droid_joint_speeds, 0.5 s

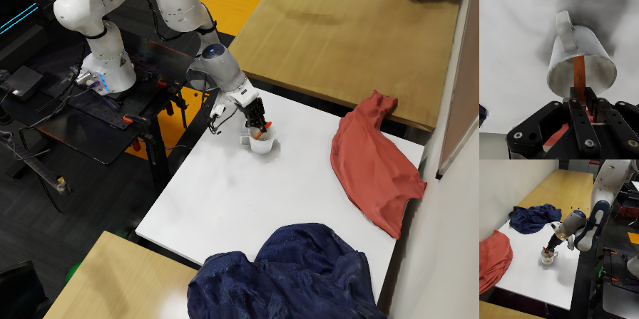R joints -9 33 11 -138 -8 199 -9, 587 52 113, 47 12 -87, -25 97 0, 16. Camera 959 -814 1219, -28 52 -81, 88 48 0

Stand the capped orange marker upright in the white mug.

[0.01, 0.01, 0.00, 0.00, 0.01, 0.01, 0.01, 0.67]
